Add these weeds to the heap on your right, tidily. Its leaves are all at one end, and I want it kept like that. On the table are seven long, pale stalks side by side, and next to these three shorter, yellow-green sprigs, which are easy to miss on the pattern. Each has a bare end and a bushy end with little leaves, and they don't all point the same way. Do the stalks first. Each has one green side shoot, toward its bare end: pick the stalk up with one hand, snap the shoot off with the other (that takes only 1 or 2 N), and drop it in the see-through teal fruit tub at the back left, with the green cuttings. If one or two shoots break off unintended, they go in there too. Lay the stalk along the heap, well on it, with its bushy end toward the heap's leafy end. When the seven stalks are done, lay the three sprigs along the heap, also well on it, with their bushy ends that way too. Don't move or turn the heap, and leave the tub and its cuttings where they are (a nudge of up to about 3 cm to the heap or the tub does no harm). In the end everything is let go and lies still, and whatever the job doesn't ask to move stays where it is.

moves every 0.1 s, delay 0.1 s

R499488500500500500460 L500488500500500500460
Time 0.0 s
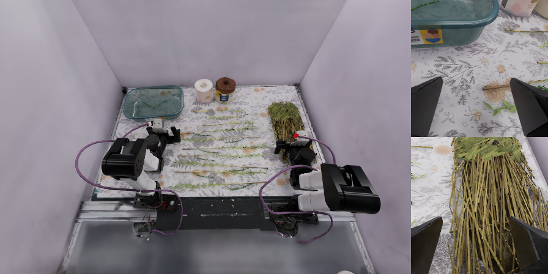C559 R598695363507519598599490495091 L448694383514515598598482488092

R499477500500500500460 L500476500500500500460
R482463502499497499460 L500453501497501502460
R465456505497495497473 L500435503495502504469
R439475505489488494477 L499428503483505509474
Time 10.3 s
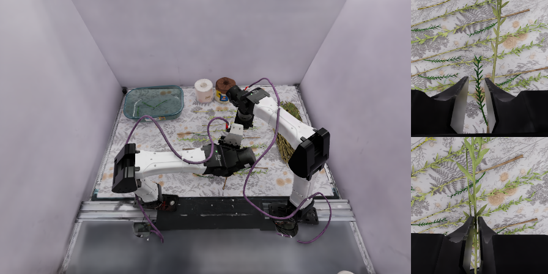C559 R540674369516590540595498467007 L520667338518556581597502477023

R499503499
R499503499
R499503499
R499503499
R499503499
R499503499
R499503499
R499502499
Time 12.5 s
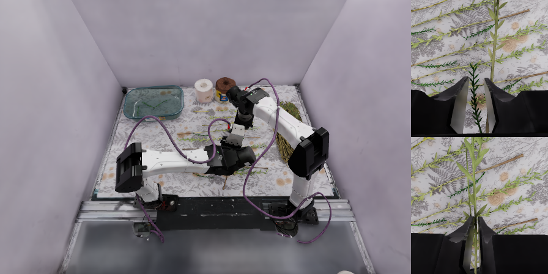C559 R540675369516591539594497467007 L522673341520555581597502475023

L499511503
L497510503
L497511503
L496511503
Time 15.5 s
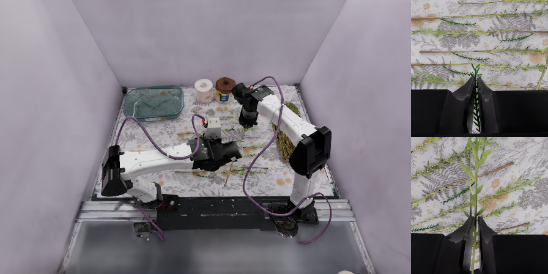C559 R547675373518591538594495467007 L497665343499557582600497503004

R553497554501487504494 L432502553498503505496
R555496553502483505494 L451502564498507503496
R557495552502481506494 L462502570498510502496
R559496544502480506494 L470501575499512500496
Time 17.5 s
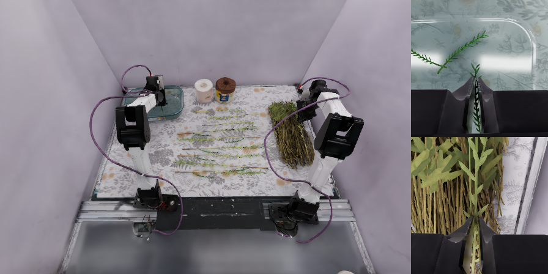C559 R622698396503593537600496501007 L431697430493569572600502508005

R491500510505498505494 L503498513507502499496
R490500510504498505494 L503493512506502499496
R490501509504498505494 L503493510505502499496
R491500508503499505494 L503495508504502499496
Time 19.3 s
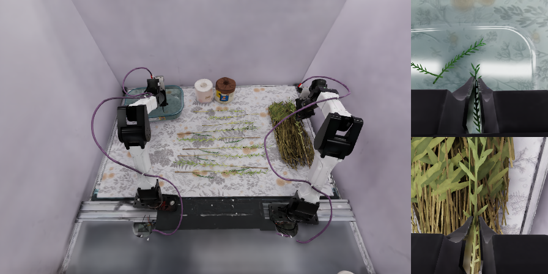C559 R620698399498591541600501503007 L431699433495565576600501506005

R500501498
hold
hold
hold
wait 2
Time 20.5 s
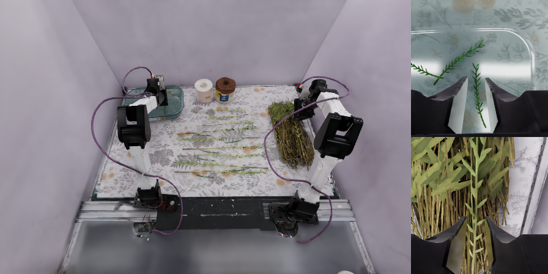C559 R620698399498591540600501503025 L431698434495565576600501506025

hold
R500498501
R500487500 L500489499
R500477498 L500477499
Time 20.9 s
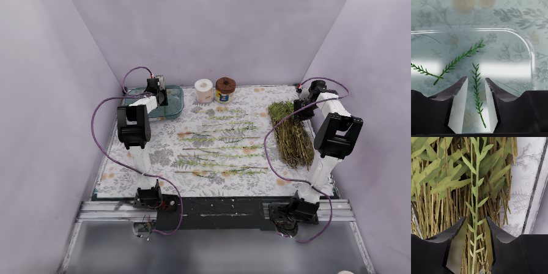C559 R619699398498592540600501503025 L431698434495565576600501506025

R499458494502501499500 L502453497
R498439490503502499500 L503429496
R496416487505505499500 L515417479502504500500
R496403483507508498500 L527414459503509499500
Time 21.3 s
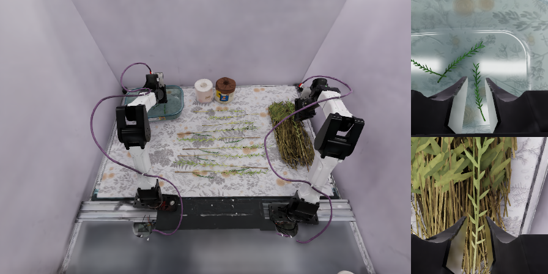C559 R619693396498592539600502502025 L431691434495567574600501506025

R487403476507511499500 L543437435502517499500
R479412467505513499500 L556464422500524498500
R462435461503513500500 L561492414498531498500
R448453459502513500500 L562504417497535497500
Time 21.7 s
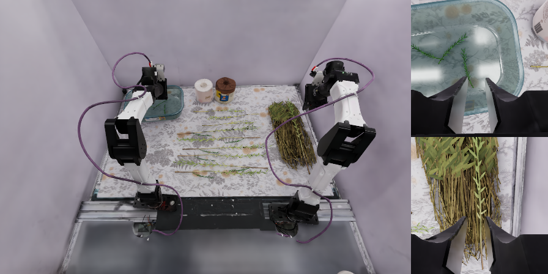C559 R617666392504588548600500493025 L442670418505562578600501492025

R444473462502512500500 L562503420499539497500
R448486465502512500500 L563497421502541496500
R460494474502511499500 L565494419503544496500
R468496482503510499500 L565495417502546496500
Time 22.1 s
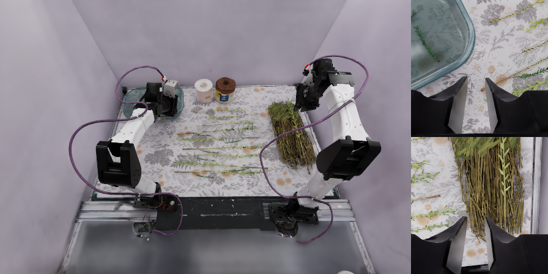C559 R598657380506587548599500486025 L458671394531563571591500459025

R478495491504508498500 L564498415501548496500
R483494494505507498500 L563502413500548496500
R492492498505506498500 L562505410499547496500
R497492500504504498500 L561505408498546496500
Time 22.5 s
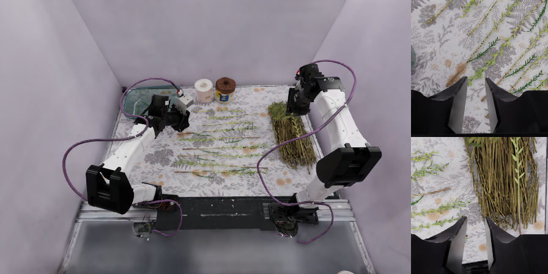C559 R590658376509588547598500481025 L477669372560560553566501425025

R501491502504503499500 L559506409498544496500
R501493502503502498500 L556508409497542497500
R501493502503501498500 L547526418497537498500
R501493502503501498500 L540542427497533498500
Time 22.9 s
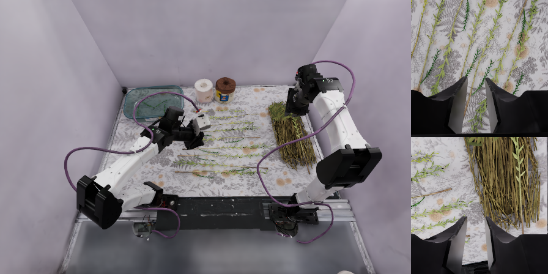C559 R590658376511587548598500478025 L496669346578557523527502404025

R500493502503501499500 L524558450497526498500
R500493502503500499500 L516561471499521497500
R499494502 L511552489501515495500
R500496501 L509544496502511494500
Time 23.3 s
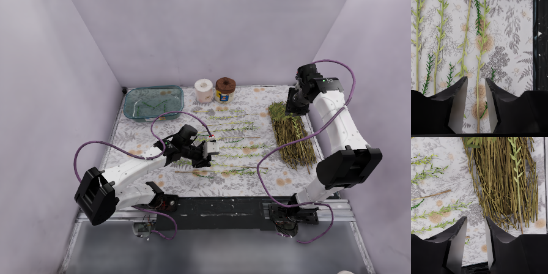C559 R590657376512586549597499477025 L503688330580561501502498400025

R500498501 L508530498502508493500
L508520499502505493500
L506509499501504493500
L504503498501503494500
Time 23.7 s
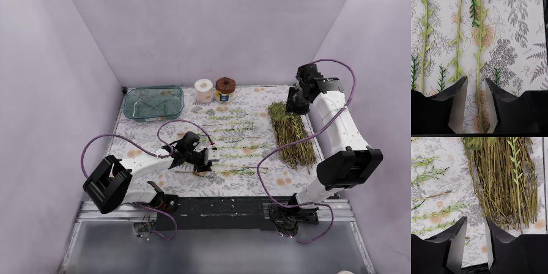C559 R590656376513586550597499477025 L504700330580560497497499400025

L503499496499503496500
L501500494498502497500
L500502493497502498500
L499502493497502498500
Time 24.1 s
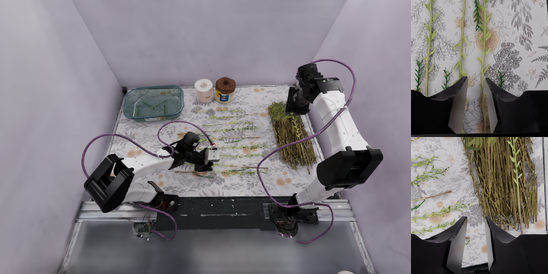C559 R590656376513586550597499477025 L505699331582557498496502400025

L499502493497502498500
L499502494497501499500
L499500497
hold
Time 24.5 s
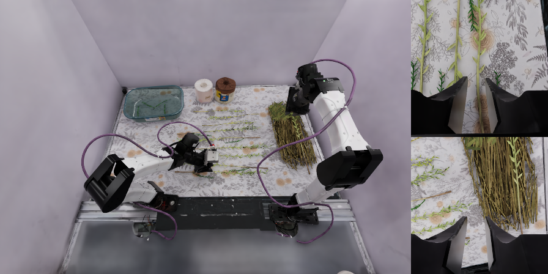C559 R590656376513586550597499477025 L505700330583556495494500400025

hold
hold
hold
L499508500500497501500
L499516500500495501500
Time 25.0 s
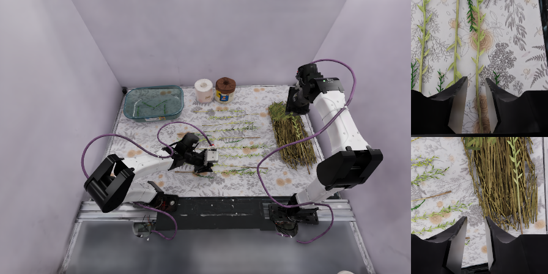C559 R590656376513586550597499477025 L505700329583556495494500400025

L500518501500495501500
L501517503501496501500
L503511507502497500500
L503508506503497500500
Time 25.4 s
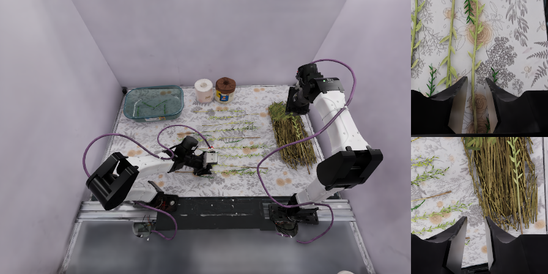C559 R590656376513586550597499477025 L504705328583556496497497400025

L503508505503498500500
L502508504503498501500
L502509504502498501500
L501509504502498502500
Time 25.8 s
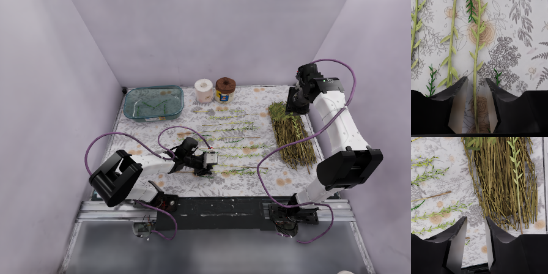C559 R590656376513586550597499477025 L504707329584555497498498400025

L501507503
L501505503502499502500
L501504503
L500504502
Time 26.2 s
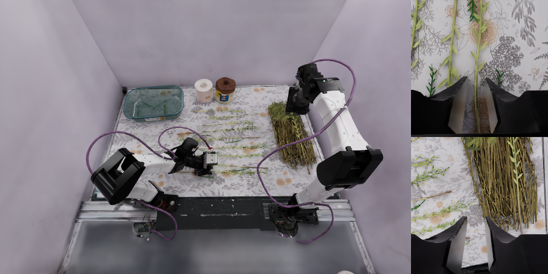C559 R590656376513586550597499477025 L504708329584555497498498400025

L500504502
L500504502
L500504502
L500504501
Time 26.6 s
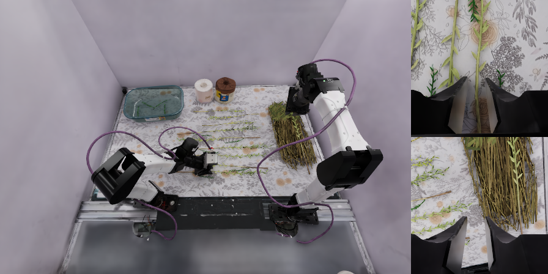C559 R590656376513586550597499477025 L505708330584555498498499400025

L499503500
L498503500
L497503500
L497503499
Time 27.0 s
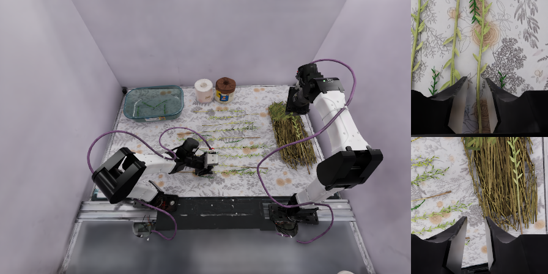C559 R590656376513586550597499477025 L505708330584555499498501400025

L497503499499499502474
L497503499499499502474
L497503500499499502484
L497503500499499501495
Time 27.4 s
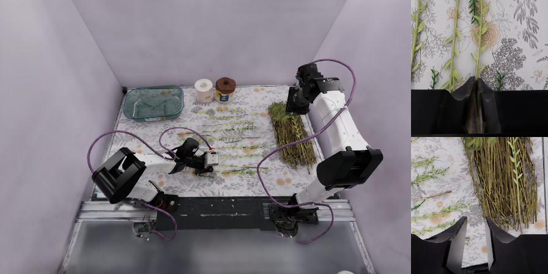C559 R590656376513586550597499477025 L505708330584555498498500400006

L497503500499499501495
L497503500499499501495
L498491499
L498479499
L498454499500496501495
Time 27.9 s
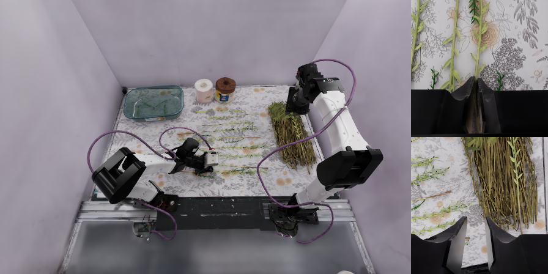C559 R590656376512586550597499477025 L505708330583556499498500400006

L501432501501493499495
L512411508502482497495
L520404511500471496495
L535422520498460497495
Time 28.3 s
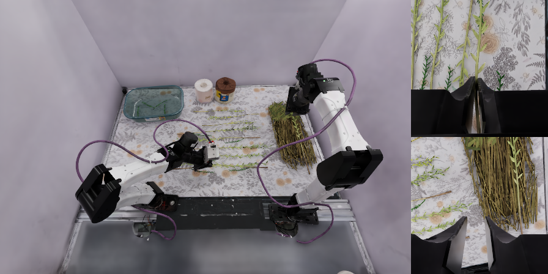C559 R590656376512586550597499477025 L505690331582557509508503400006

L546441532496450498495
R489502498499501501500 L557465545497444497495
R479504495 L562475555499440495495
R459508491497503501500 L564483560502440492495
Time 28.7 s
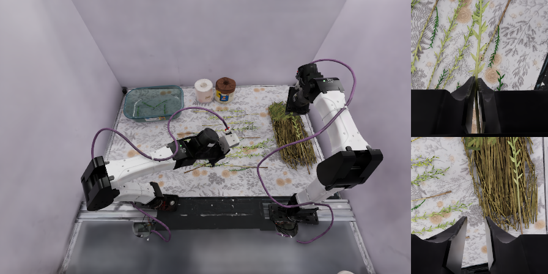C559 R589656376512586550597499478025 L519677336569563536544504410006

R445513486495505501500 L567475561506441488495
R434518481492509501500 L534473538508450486495
R430523479490512501500 L496477513508458486495
R432528483488515500500 L468481495506469489495
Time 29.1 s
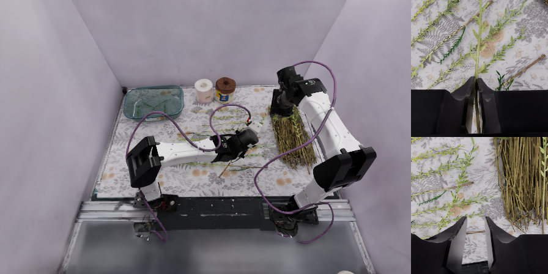C559 R570657373508586550598503480025 L536679349542562566581508441006

R435533485488516499500 L466480491505477489495
R446533489489515497500 L480477497504485489495
R456530490491513496500 L492479501503490489495
R470524493494511496500 L500482502503494490495
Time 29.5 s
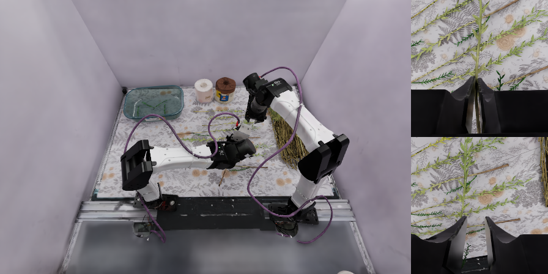C559 R546663370508590542596504474025 L526678346528559575591509459006

R480520494496509495500 L503484502502496491495
R493516495496507495500 L504484501502498491495
R500513496497506494500 L505484501502498492495
R505512496497505494500 L505485501502499492495
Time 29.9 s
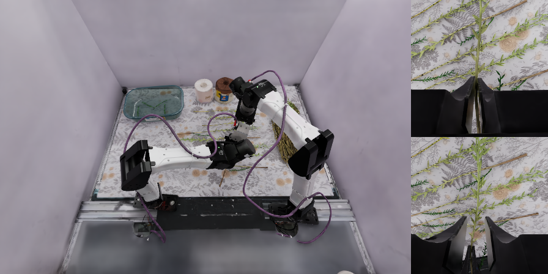C559 R538665370509591540595505469025 L525678346526559577592507463006

R506512496497504494500 L505487501502499493495
R506512496497503494500 L505491501502500495495
R506512496497502493500 L504496501
R505512496496502494500 L503501500
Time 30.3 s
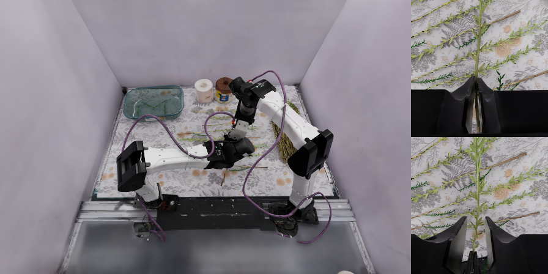C559 R538666370510591540594504467025 L526674347529555578593502464006

R504510497497501495500 L501502500
R503506498498501497500 L500503500
L499503500
R500498500 L499503500
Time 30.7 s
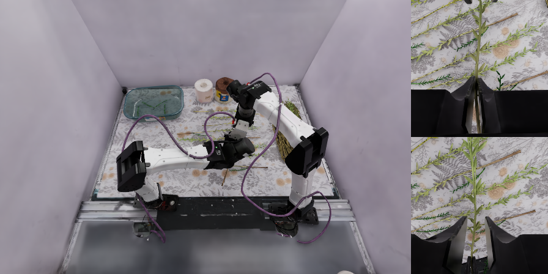C559 R539669369516592537594498465025 L527673347530555578593501464006

R499498500 L499503500
R499498500
R499498500
R499498501
R499498500
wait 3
R498506500500499501500
R497513500500498501500
R497520500
R498524499
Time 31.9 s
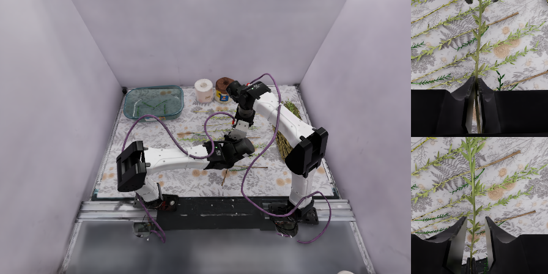C559 R539671369517592536594497465025 L527674347530555578593502464006

R497516501502499502500
R497509502503499503500
R496499503504499503500
R497496502504499503500
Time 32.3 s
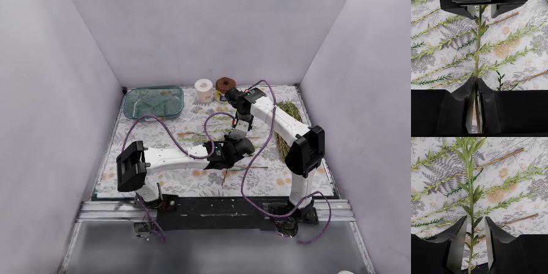C559 R539678368518592534594495465025 L527674347530555578593502464006

R498495501503499503500
R499495500502499502500
R500496499
R500496499
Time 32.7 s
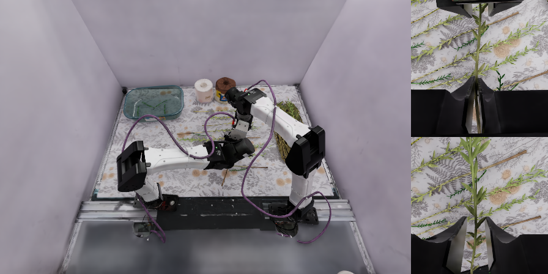C559 R539678369516592536594497466025 L527674347530555578593502464006

R500497499
R500498499
hold
hold
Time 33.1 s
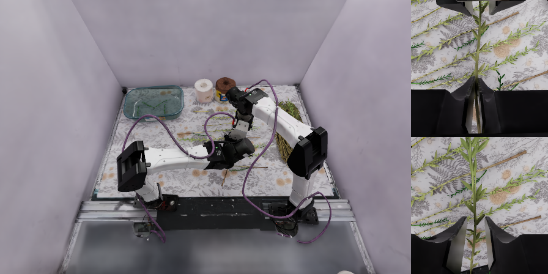C559 R539676369515591538594498466025 L527674347530555578593502464005

hold
R500501499499499500475
R500501499499499500475
R500501499499499500483
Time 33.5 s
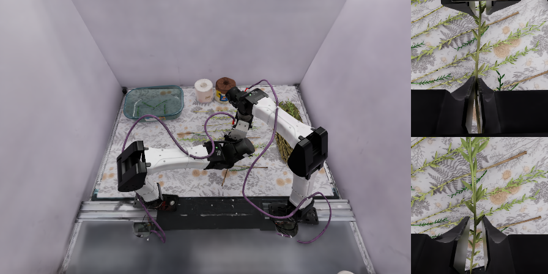C559 R539676369515591538594499466012 L527674347530555578593502463006

R500501499499500500494
R500501499499500500494
R500501499499500500494
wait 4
L500500500500500500518
L500500500500500500518
L500500500500500500516
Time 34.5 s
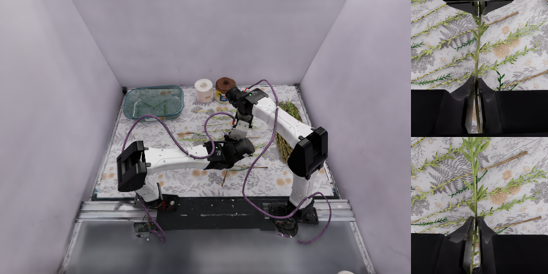C559 R539676369515591538594499466007 L527674346530555578593502463006

hold
R501500502
R501500502
R501500502
R501500502 L502492497499501500500
R501500502 L503484494499502500500
R501500502 L509484484499504500500
